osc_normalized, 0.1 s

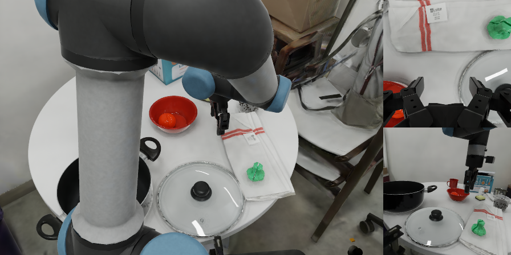R 456 -223 139, 0 0 -100, -100 8 0, 70. Camera -199 30 851, 67 -18 -72, -26 -97 0

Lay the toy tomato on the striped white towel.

[0.130, 0.097, -0.018, 0.000, 0.000, 0.000, -0.65]
